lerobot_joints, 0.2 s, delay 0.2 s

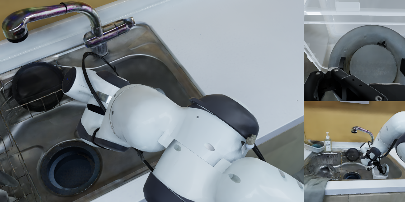R joints 32 62 -27 -78 -15 117 125, 663 -4 170, -12 -64 -75, 98 -20 1, 87. Camera 91 341 1153, 50 -30 -81, -51 -86 0
{"j1.pos": 32.2, "j2.pos": 62.4, "j3.pos": -27.3, "j4.pos": -78.1, "j5.pos": -15.0, "j6.pos": 117.3, "j7.pos": 125.4, "grip.pos": 99}

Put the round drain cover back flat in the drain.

{"j1.pos": 31.9, "j2.pos": 62.9, "j3.pos": -26.9, "j4.pos": -77.4, "j5.pos": -15.1, "j6.pos": 117.0, "j7.pos": 125.5, "grip.pos": 100}
